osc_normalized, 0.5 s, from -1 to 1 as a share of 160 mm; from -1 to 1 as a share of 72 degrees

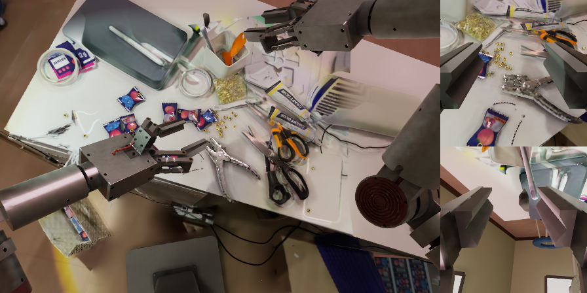R 584 -221 234, 55 36 -75, -64 76 -11, 39. L 419 -76 133, 38 -78 -49, -79 -55 28, 53. Camera 265 -27 640, 23 -19 -95, -15 -97 16

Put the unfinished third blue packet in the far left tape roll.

[0.000, 0.000, 0.000, 0.000, 0.000, 0.000, 0.03, 0.027, 0.435, -0.454, 0.220, -0.001, 0.218, -0.31]
